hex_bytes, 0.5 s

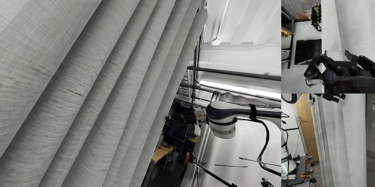R 179 -46 689, -74 48 47, -54 -1 -84, 76. Camera 495, -9 -19 98, 91 -42 0

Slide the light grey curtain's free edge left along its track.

7C38028708077FE7F9EB5
